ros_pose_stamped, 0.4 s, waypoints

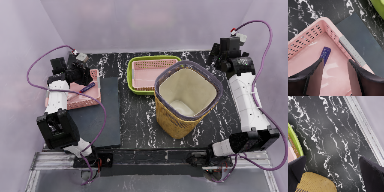R 363 -332 315, 72 -37 -59, -45 -89 0, 92. L 403 343 183, 72 -39 -58, -47 -88 1, 43. Camera -181 25 951, 51 1 -86, -1 -100 -2
right_pose: {position: {x: 0.3633, y: -0.3318, z: 0.3154}, orientation: {x: 0.868, y: -0.206, z: 0.439, w: 0.107}}
right_gripper: {position: 0.0917}
left_pose: {position: {x: 0.4033, y: 0.3434, z: 0.1833}, orientation: {x: 0.863, y: -0.214, z: 0.443, w: 0.114}}
left_gripper: {position: 0.0429}

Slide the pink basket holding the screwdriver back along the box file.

right_pose: {position: {x: 0.3634, y: -0.3319, z: 0.3155}, orientation: {x: 0.867, y: -0.207, z: 0.440, w: 0.107}}
left_pose: {position: {x: 0.4061, y: 0.3188, z: 0.1970}, orientation: {x: 0.921, y: 0.026, z: 0.384, w: -0.064}}
left_gripper: {position: 0.0439}
